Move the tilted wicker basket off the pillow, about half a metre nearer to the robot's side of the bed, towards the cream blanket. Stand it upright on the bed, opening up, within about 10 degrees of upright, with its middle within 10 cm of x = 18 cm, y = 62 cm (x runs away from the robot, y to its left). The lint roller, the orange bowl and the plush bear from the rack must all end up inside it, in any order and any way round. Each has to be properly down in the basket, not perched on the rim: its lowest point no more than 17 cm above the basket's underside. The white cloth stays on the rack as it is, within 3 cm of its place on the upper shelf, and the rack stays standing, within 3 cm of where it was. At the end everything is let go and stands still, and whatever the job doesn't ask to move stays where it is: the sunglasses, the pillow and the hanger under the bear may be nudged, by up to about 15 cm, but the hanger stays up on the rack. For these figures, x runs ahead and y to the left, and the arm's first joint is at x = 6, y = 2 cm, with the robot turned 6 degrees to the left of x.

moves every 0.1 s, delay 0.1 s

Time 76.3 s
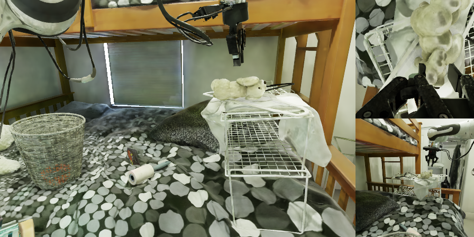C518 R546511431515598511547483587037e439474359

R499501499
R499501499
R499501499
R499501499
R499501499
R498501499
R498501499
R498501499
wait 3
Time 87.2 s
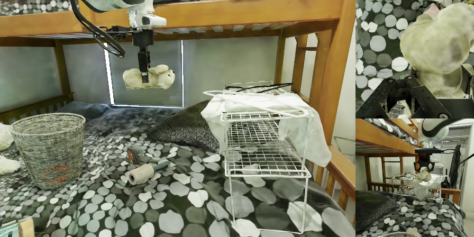C518 R466526447499600500495500600057e406453344

R455502499499488502490
R463501498499490501490
R462501498499490502490
R460501499499489502490
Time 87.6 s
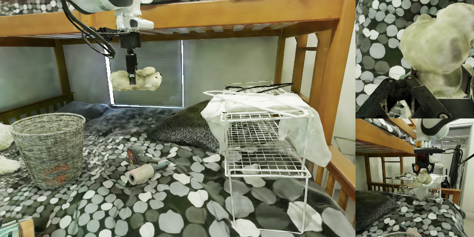C518 R456527448498600497487503599057e403452342

R456501500499488502490
R463500500500490502490
R461501500499490502490
R459501500499490503490
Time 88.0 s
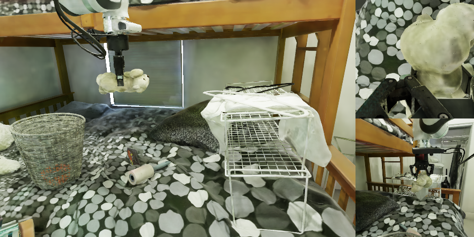C518 R443528449497600494477505597057e401452342

R455502500499489503490
R463500500500490503490
R461500501500490504490
R459500501500490504490
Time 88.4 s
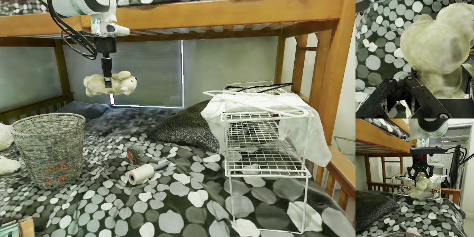C518 R432530450497600491470508595057e399451341

R453501502499489505490
R460500501500491505490
R458501502500491505490
R457501503500490505490
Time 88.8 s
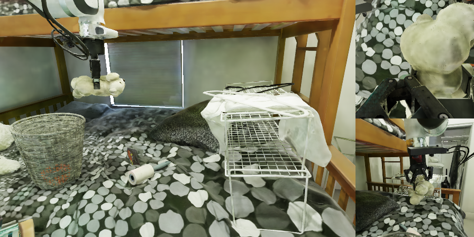C518 R420531451497599488461510591057e397451342

R452502504499489506490
R460501504500491506490
R459502505499491506490
R457504506499490506490
